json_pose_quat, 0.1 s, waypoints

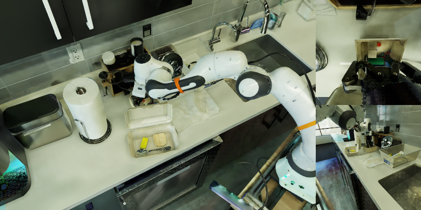R 742 233 32, 0 1 -100, -28 -96 -1, 76. Camera 106 758 1164, 42 -41 -81, -70 -72 0
{"arm": {"position": [0.742, 0.233, 0.032], "rotation": [0.006, -0.990, 0.143, -0.001], "gripper": 0.076}}

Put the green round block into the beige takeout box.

{"arm": {"position": [0.735, 0.233, 0.027], "rotation": [0.000, -0.990, 0.138, 0.000]}}
